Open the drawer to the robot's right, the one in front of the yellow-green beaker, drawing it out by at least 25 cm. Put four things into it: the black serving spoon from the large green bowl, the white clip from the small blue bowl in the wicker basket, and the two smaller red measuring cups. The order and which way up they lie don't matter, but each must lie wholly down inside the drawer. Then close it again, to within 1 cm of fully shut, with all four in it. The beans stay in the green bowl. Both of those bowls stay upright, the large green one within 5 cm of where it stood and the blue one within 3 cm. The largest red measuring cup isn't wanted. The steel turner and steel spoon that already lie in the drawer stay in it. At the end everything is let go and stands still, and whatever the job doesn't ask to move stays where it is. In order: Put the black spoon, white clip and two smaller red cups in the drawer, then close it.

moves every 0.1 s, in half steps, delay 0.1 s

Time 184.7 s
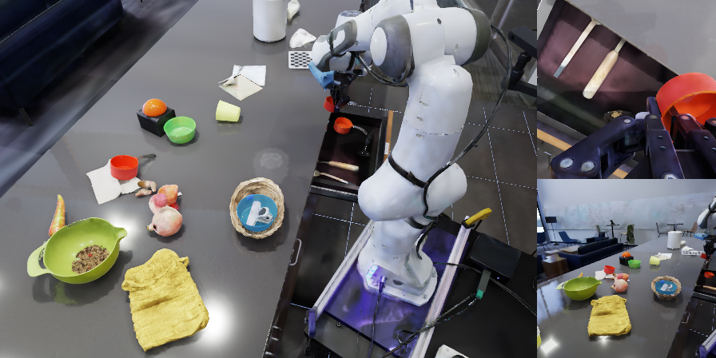C547 R568709529500600500479500598005e579590424

R569582574500532500495
R538618548501520498495
R520632528501510498495
R500636511
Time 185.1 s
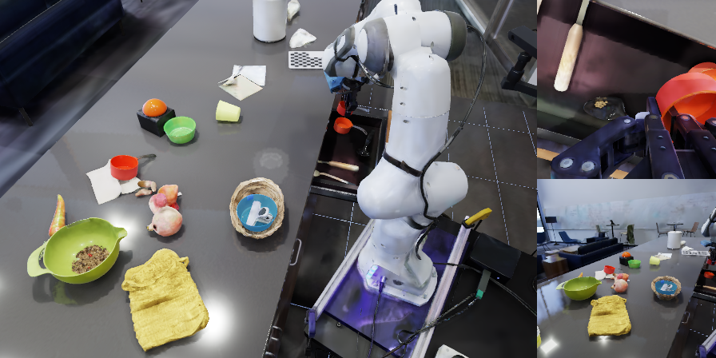C547 R578731539500600499495501600005e577600441

R499632508
R500612506
R500594506
R500560506
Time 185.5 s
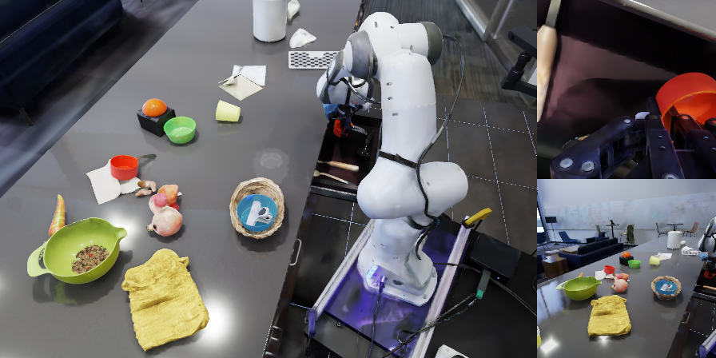C547 R578755540501600500496501600005e574611452

R499542504
R499518504502500501521
R499506502500500500521
R499498502500498500520
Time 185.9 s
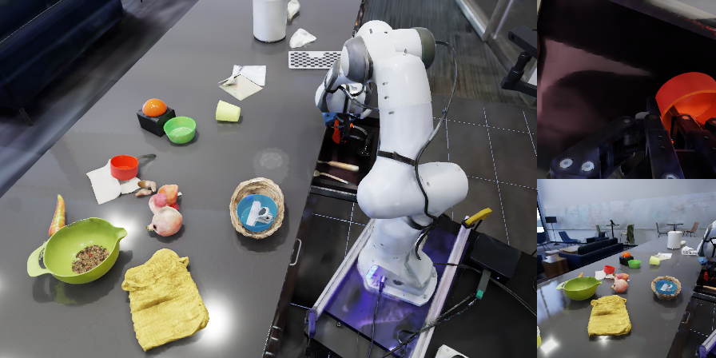C547 R578760540500600500496500600014e573615456

R500498500500498500512
hold
hold
hold
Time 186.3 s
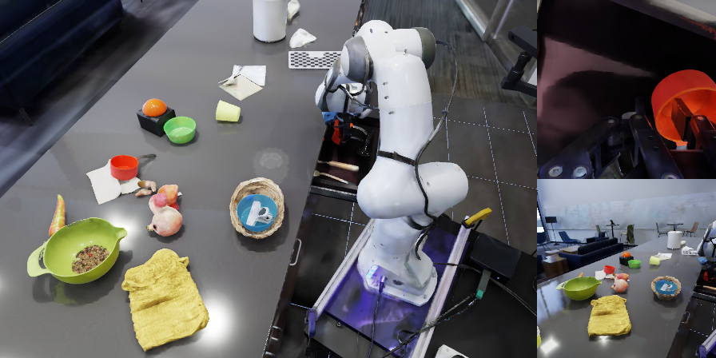C547 R578760540500600500495500600026e574614454

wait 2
R500474500
R500446500
R501402498
R500378494
R496366488498498499500
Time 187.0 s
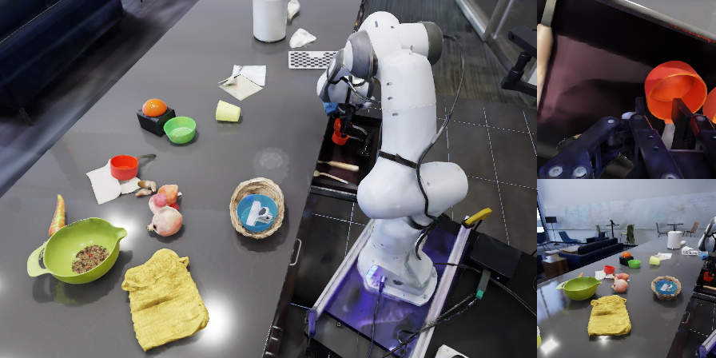C547 R578743541500600501495499600026e575606447

R492364482498494499500
R476376460498476499523
R463386438498462499523
R445422410500448500520
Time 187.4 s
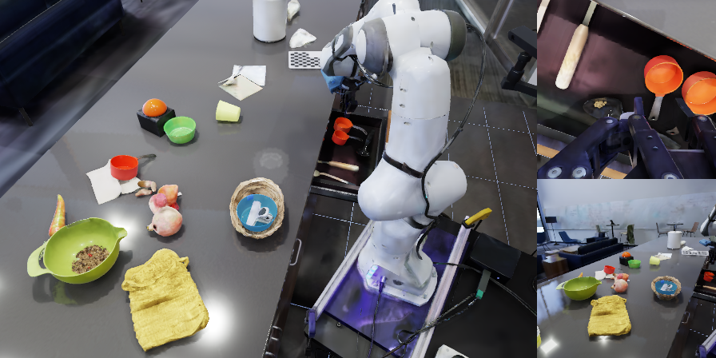C547 R573717534500600500478500598037e577594430

R438446399500440500512
R436474394500438500500
R436482401500438500500
R438486401500438500500
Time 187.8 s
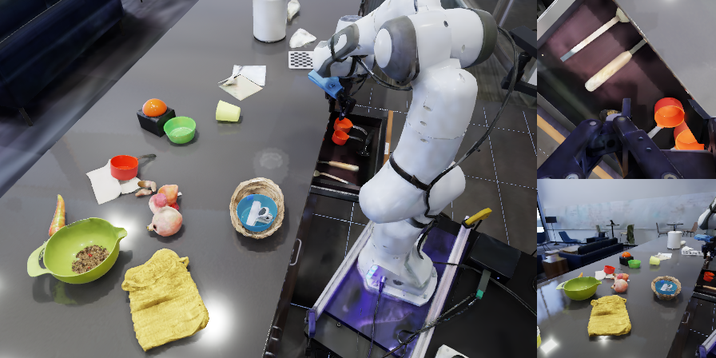C547 R560708513500600500437500577049e581586411

R438486401500438500500
R436484401502438501500
R436484401502438501500
R436484401500438500500
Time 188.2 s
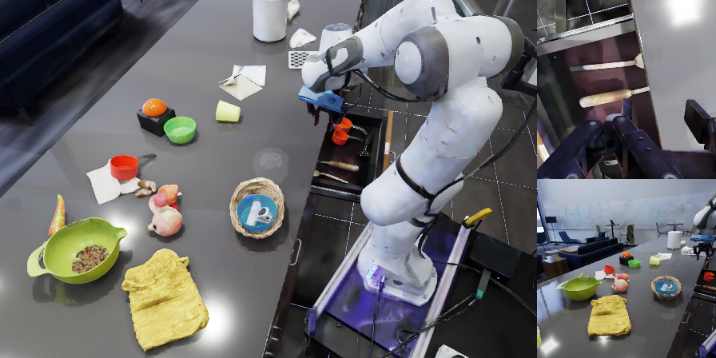C547 R547705493500600501408500540049e586583396

R438484401500440500500
R438484401498438499500
R436486399499438502500
R435488398497438501500
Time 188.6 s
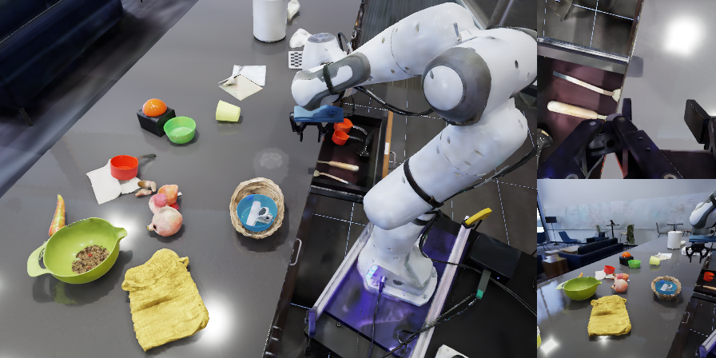C547 R533702473501600501400501494049e593584384

R435488398497438501500
R434486400498438499500
R433486402499440502500
R435488398499440502500
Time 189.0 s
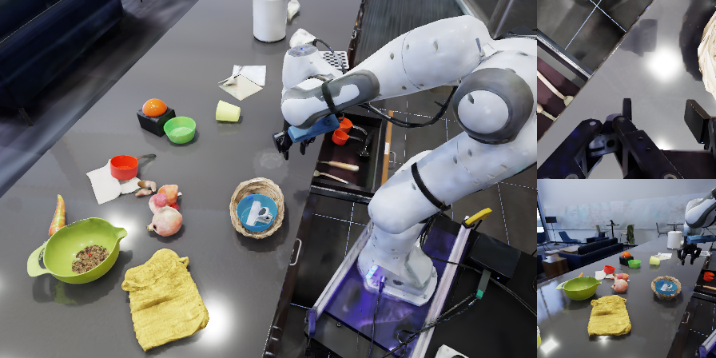C547 R519700452501600501414501449049e600585378

R436488399497438501500
R436488399498438499500
R434486400498438499500
R438510408498444499500
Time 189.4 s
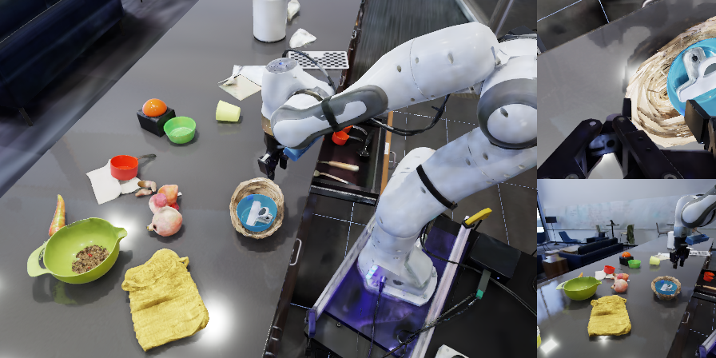C547 R506697432500600501447501415049e603586379

R443534416496450499500
R465560456497470501500
R483566483497490501500
R499538502
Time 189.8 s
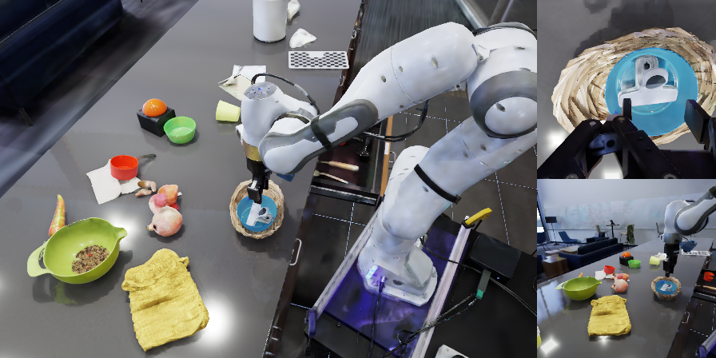C547 R499707421500600500468500405049e598584383

R498512499
R494492498
R499496497
hold
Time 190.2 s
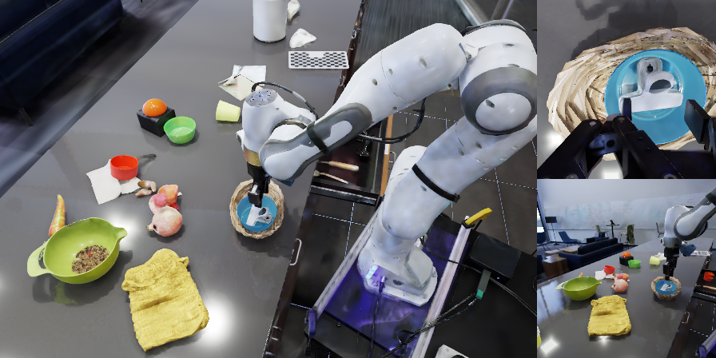C547 R499708421500600500468500405049e595584385

hold
R505520493
R509542486500502500500
R509564486
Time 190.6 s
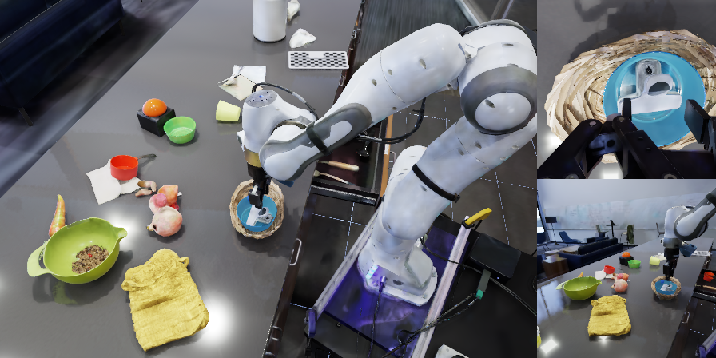C547 R500712420501600500468500405049e593584385

R506570489
R501556496
R498542499
R496518499500502500460
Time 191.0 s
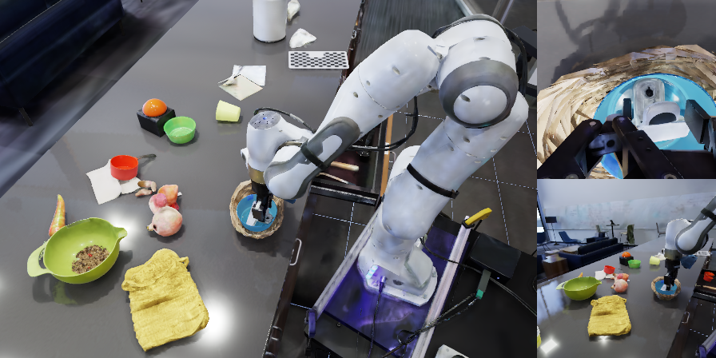C547 R501724418500600500468500405049e587583388

R498506499500502500460
R498500499500500500460
R500500500500500500462
R500502500500500500468
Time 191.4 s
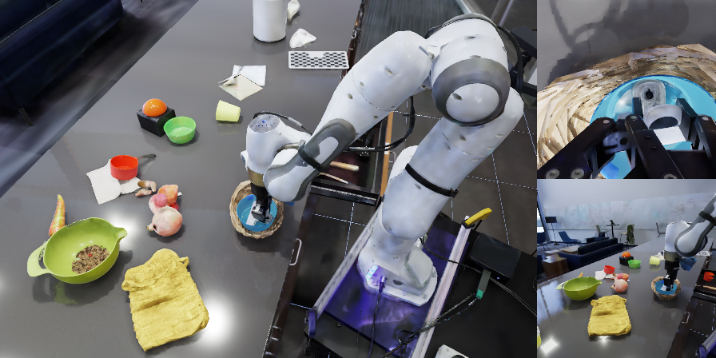C547 R501724418501600500467500406032e585583389

R500502500500500500468
R500484500500500500468
R500464500
R500432500
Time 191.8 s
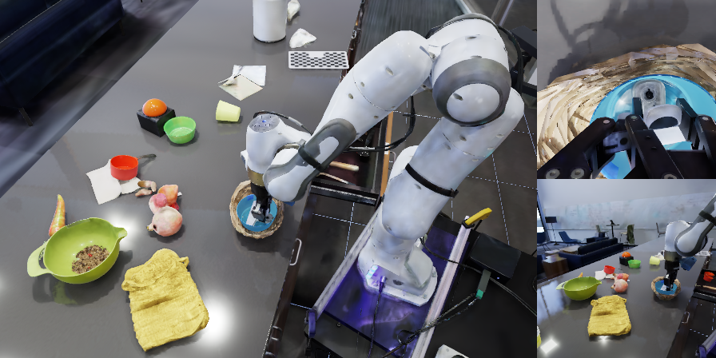C547 R500722418500600500467500406032e588583387

R503418499
R503418499
R502424501
R502444501
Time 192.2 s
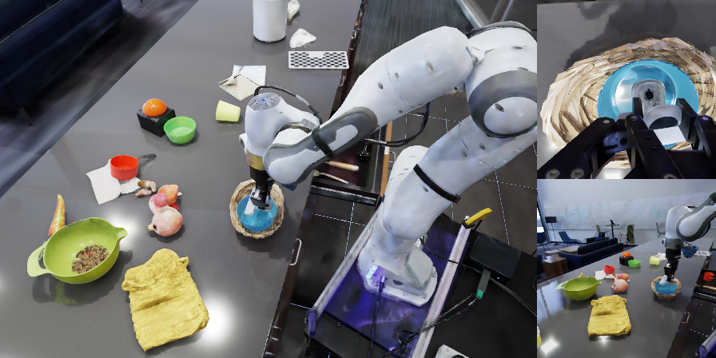C547 R500706418500600500467500406032e599584383

R502460501
R502484501
R501494503
hold
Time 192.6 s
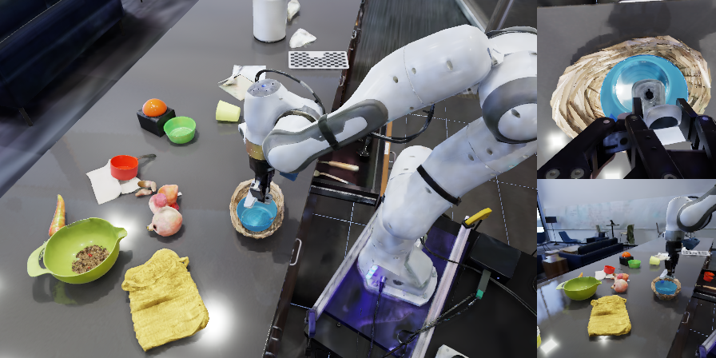C547 R500701418500600500467500406032e603585381

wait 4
R502500524
R504502548
R506506589
R505508610
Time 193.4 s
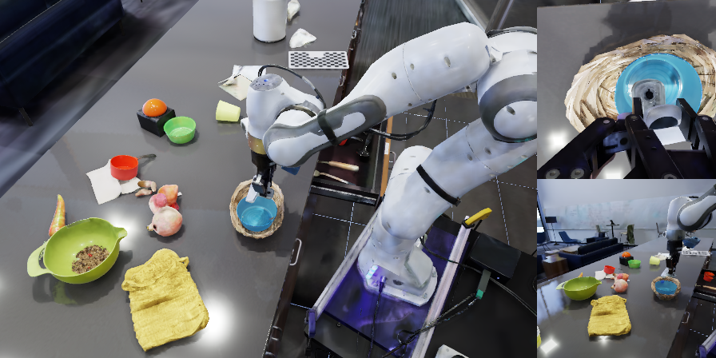C547 R502701427500600500467500406032e601585383

R514510626
R522508629500498500490
R536508625
R543508624
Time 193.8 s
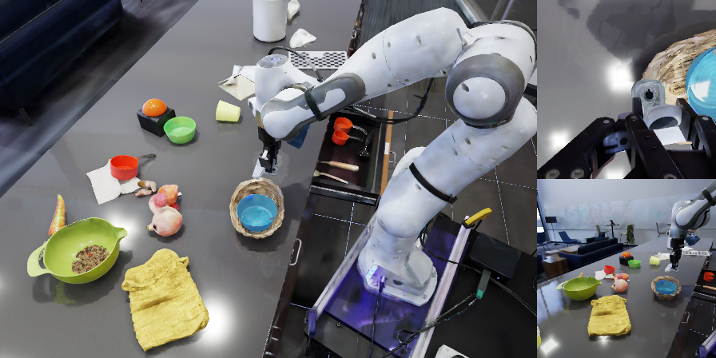C547 R507702453500600500467500405032e593583389

R555508620
R561508615500498500490
R573510609
R580510603
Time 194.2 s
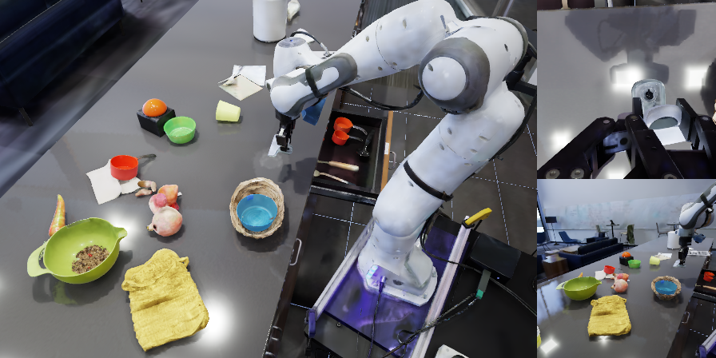C547 R521704477500600500468500405032e589583395

R589510596
R593508591502498501490
R596508588
R597508586
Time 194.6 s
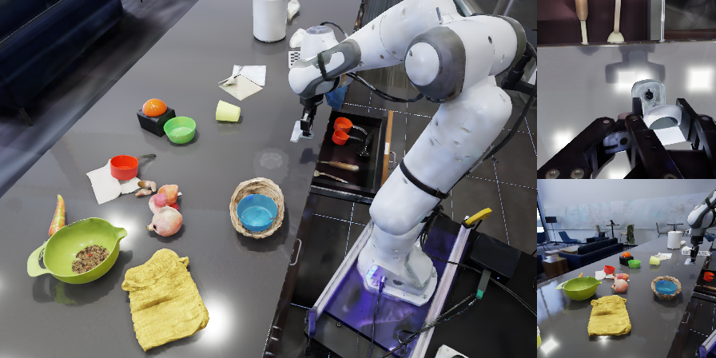C547 R541705496500600500469500405032e586583401

R596510588498498499490
R595510589
R594518587
R595526585
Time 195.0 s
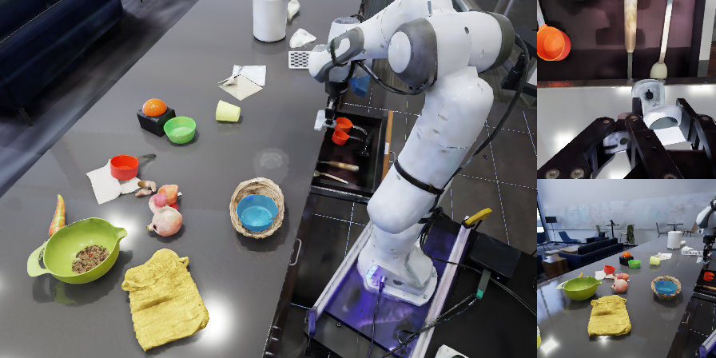C547 R562707514500600500469500405032e582586411

R579560571
R566588564502498501490
R535622540
R515630524
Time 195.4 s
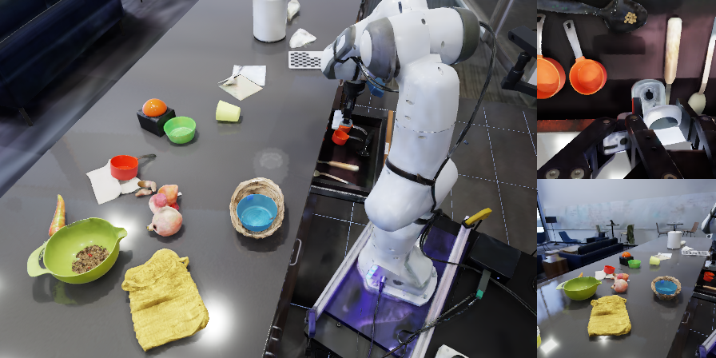C547 R577723525501600500470500405032e573592426

R497632509
R497630509
R497610508
R497592508
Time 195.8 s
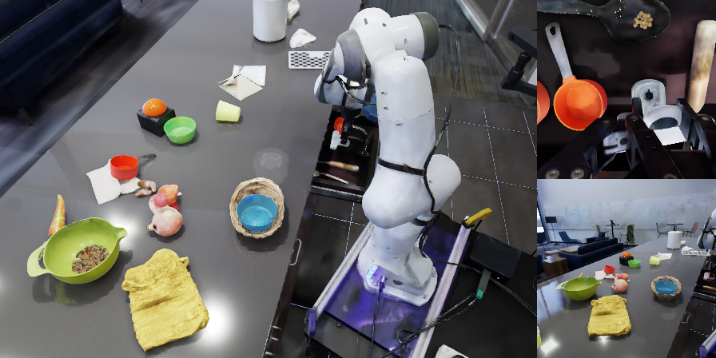C547 R577750526501600500470500405032e565603441

R496558505
R497542503
R499520504499500502518
R497508503499500502518
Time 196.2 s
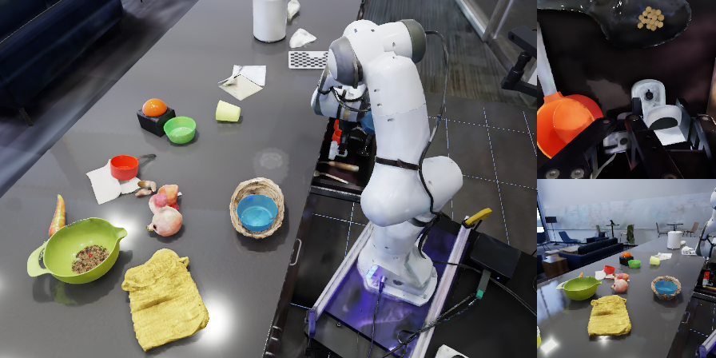C547 R577759526500600500470500404032e564609447

R499500504500500500518
R498502499500500500512
hold
hold
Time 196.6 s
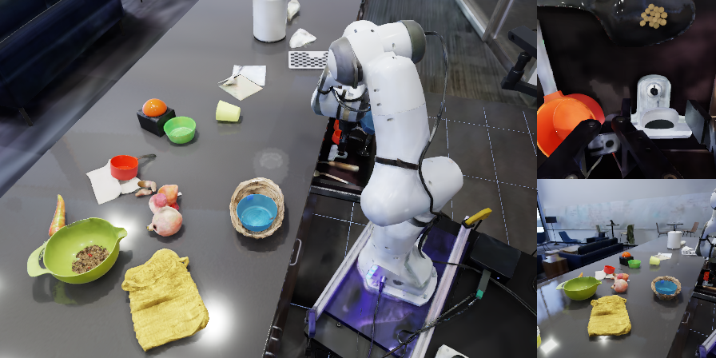C547 R577758526500600500471500404050e564609448

hold
hold
hold
hold
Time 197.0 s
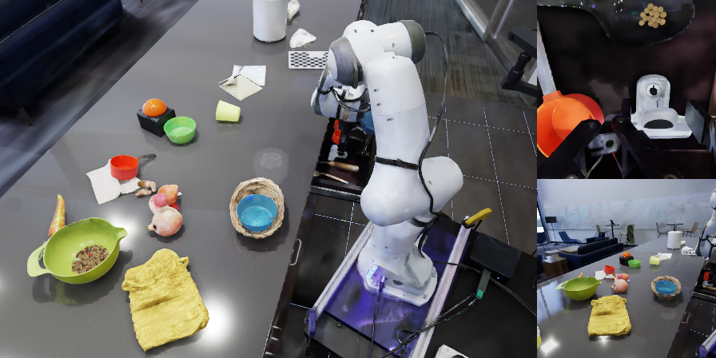C547 R577759526500600500471500404050e564609447

R500476500
R500452500
R510410497499502502500
R519390490499502504500
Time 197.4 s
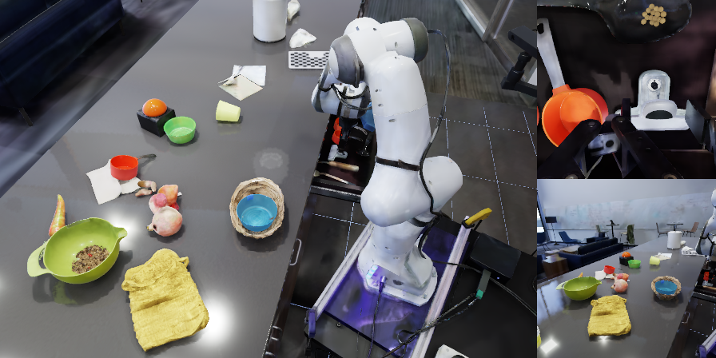C547 R577750527499600500470500405050e567604443

R561402479500508513460
R592424469501512522460
R623466465503514529460
R622486467504516531461
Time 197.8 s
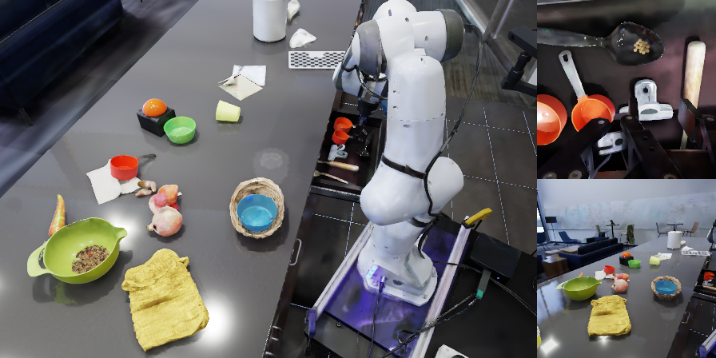C547 R595734522486599502462497408029e577595434

R617502470504516531471
R617502470504514531480
R618508472504514531489
R619516475504516531500
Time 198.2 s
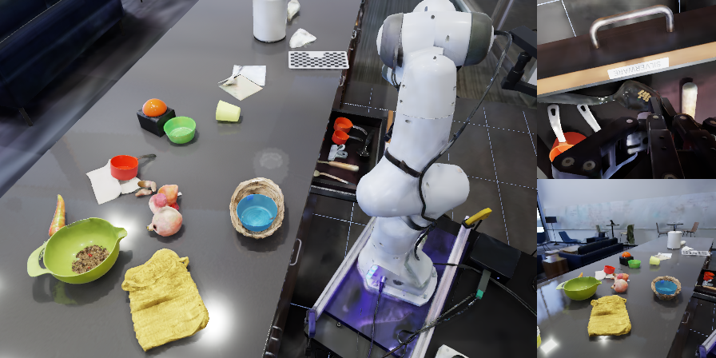C547 R620734515466594508452490413000e591597437

R594558481503514527500
R572590488505510523500
R528614499502504513500
R501614509502502507500
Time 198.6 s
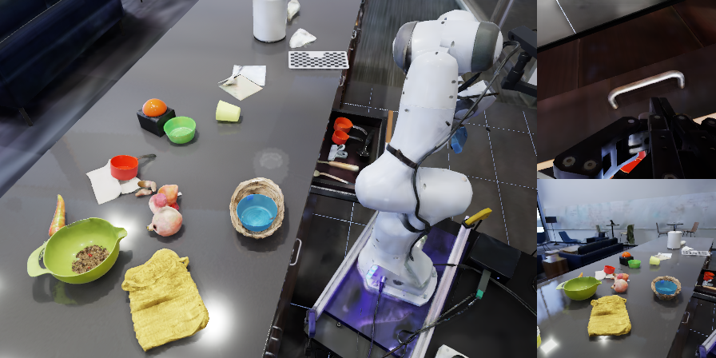C547 R636751510452587513447483417000e601607448

R486582516
R490562511
R501526504
R503504503
